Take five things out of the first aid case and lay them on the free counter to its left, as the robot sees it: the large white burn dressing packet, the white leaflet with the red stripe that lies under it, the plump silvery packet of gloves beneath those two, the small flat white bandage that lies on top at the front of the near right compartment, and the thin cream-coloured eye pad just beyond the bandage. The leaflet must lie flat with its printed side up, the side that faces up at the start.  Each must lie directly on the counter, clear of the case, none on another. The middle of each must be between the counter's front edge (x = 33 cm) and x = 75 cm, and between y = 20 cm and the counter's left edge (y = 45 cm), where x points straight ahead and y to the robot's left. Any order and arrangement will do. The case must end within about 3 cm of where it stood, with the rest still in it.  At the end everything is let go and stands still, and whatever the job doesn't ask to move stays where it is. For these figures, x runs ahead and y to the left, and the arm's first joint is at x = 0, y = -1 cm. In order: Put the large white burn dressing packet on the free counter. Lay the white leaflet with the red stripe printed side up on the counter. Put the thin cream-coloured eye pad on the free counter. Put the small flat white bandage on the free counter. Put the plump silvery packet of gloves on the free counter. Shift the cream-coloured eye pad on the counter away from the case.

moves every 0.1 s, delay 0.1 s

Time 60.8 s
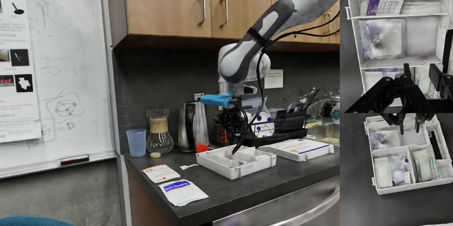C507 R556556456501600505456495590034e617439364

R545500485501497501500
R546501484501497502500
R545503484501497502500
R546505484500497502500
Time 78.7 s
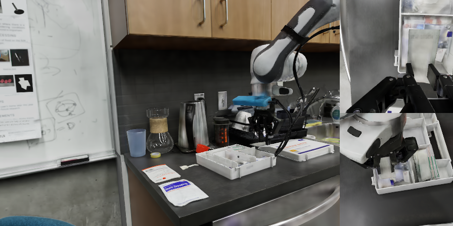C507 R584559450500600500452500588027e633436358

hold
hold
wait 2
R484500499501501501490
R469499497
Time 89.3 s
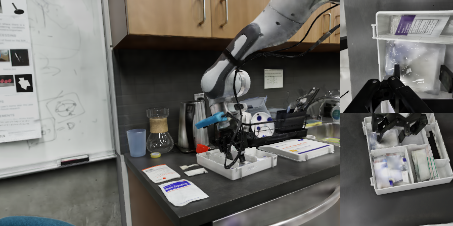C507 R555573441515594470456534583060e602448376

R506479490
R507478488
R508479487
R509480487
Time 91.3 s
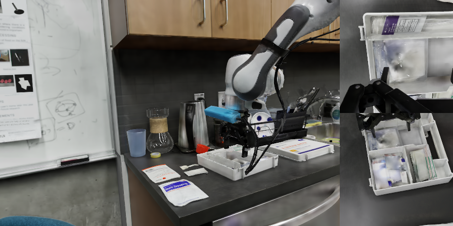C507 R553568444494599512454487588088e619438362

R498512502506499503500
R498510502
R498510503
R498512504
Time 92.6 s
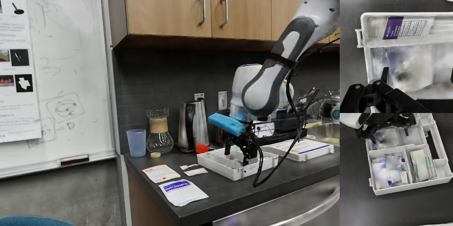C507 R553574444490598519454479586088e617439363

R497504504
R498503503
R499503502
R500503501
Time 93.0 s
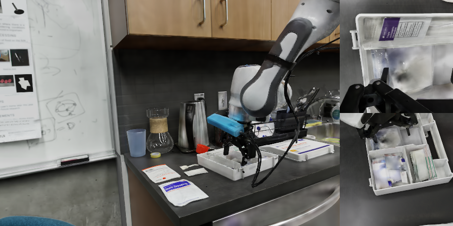C507 R552574445490598519454478586088e616439364

R501503499
R501503499
R502502499
R502502499
R502503498
R502503498
R502503498
R502503498
R500503503
R497503507
R495503512499499499500
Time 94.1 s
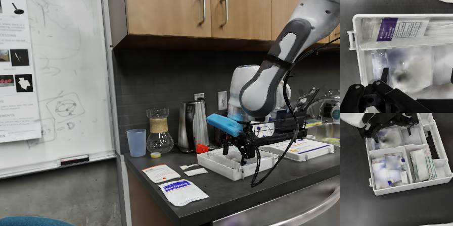C507 R552574445490598519454478586088e615439364

R494503514499498499500
R496504511
R499504507
R502491503
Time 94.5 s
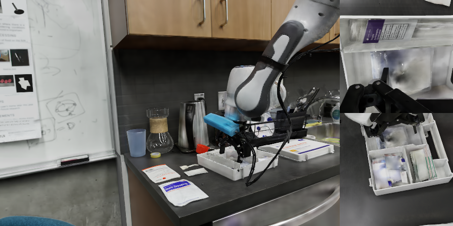C507 R550574448489597520453477585088e614440366

R504478500
R504479499
R505480499
R508485493
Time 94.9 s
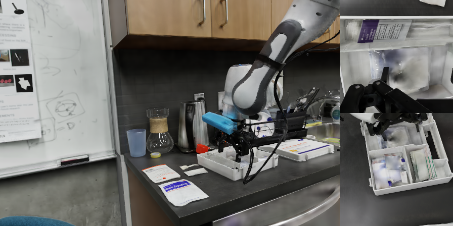C507 R549573450490598519453478585088e613440366

R511488488
R513490485
R514491483
R514490483
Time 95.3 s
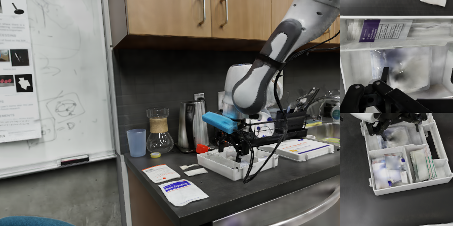C507 R549573449490598519452479585088e614440366

R513490483
R512489483
R511489484
R509489487
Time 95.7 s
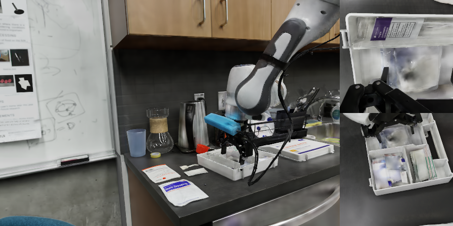C507 R551574446491598518452480585088e615440365

R508488490
R506488492
R506487493
R505487493
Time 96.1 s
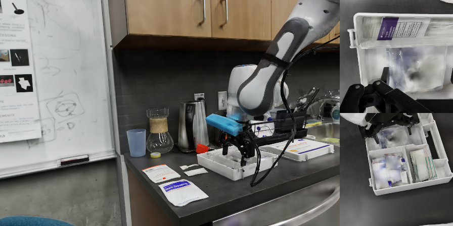C507 R552574445491598518451481585088e615439364

R505487493
R505488494
R504490496
R503494498
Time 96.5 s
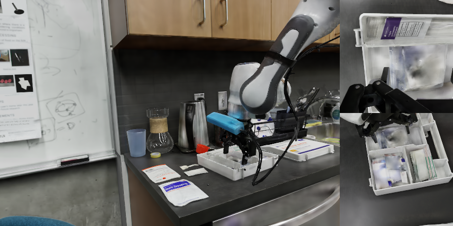C507 R553572444491598518452479585088e618438363

R502497500
hold
R500503501
R499503501
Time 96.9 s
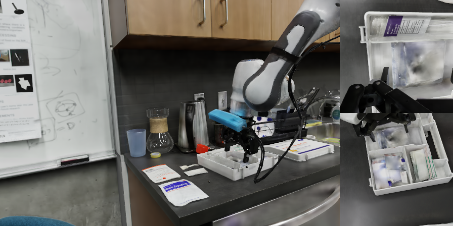C507 R554570443490598519452478585088e620438361

R499503501
R499503501
R499503502
R499503502
R499502502
R499501502
R498499503
R498499503
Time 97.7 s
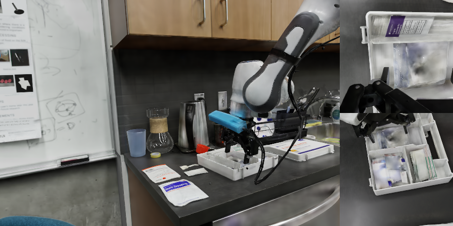C507 R554571443490598518452479585088e619438362

R499499502
hold
hold
hold
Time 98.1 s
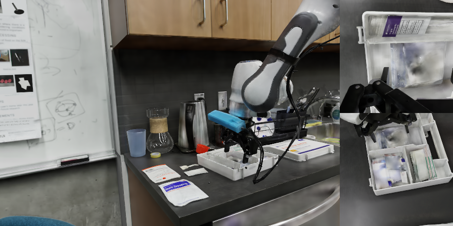C507 R553571444490598519452479585088e619438362

hold
R499505500
R499511501
R498517502
R497519503
R496515504
R494510507
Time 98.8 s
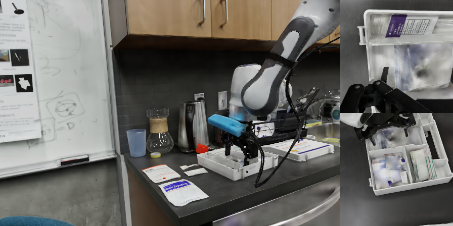C507 R554575443492598518451481585088e617439364

R492505510
R492502509
R492501510500500502500
R493501509
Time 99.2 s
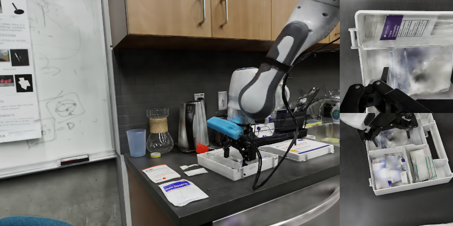C507 R553577445492598518452481586088e614440365

R494501508
R496502505495498499500
R498504503491498497500
R498505502488498495500
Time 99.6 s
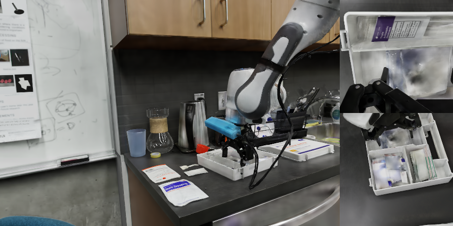C507 R552577446492598517453481586088e613440366

R497505503487499494500
R496505503491499496500
R495504503495499499500
R496503502497498500500
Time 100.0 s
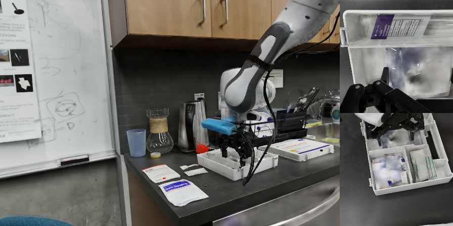C507 R552578447499600505452495588088e610442369

R498502500
hold
hold
hold
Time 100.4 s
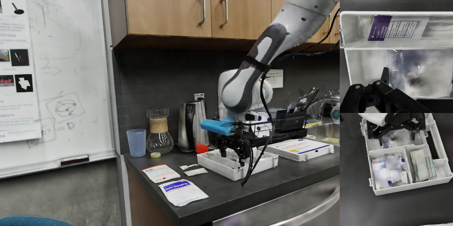C507 R552579447500600504451496587088e609443370

R499500500500499501460
R499500500500500501460
R499501500500500500460
R501502499500500500460
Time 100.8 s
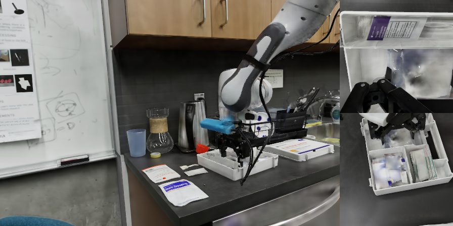C507 R551578447499600503451496587080e609443370

R501503499500500500460
R501502499500500500460
R501502499
R501502499
R501502499
R501502499
R501486499
R501469499
R501453499
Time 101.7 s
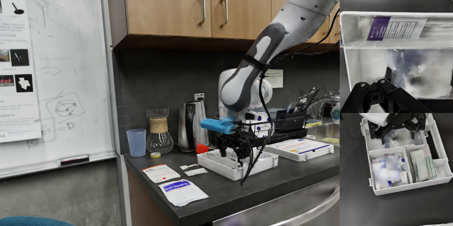C507 R551578447499600503451497587080e610442369

R501438500
R502446500
R504461500
R505477500
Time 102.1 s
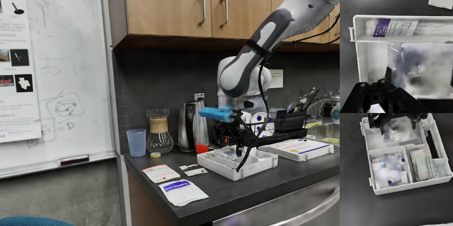C507 R550567447497600502450497587080e614440366

R506488501
R506492501
R506493501
R505492501
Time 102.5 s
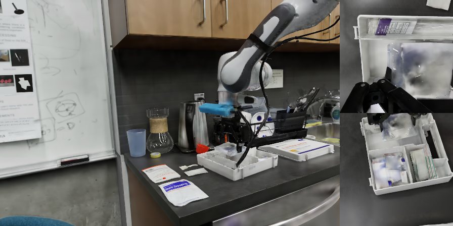C507 R550564447497600502450497586080e616439365

R503493501
R502494500
R501496500
hold
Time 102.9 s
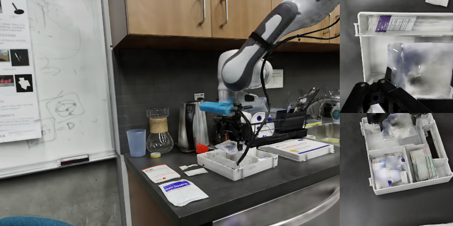C507 R551562447498600503451496587080e617439364

hold
R500502499
R500502499
R500502499
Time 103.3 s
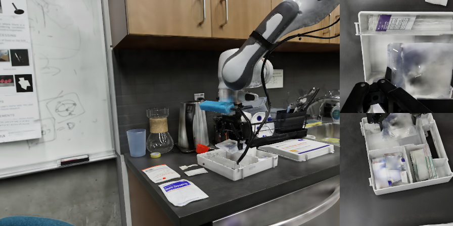C507 R552562447498600503451496587080e617439364

hold
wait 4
R489500488500501500490
R481500477499502500490
R475500469499503500490
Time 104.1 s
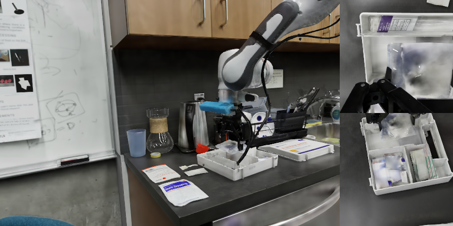C507 R551562446499600503451497587080e617439363

R472500462499503499490
R472499459498503499490
R474498461498504499490
R475498461498504499490
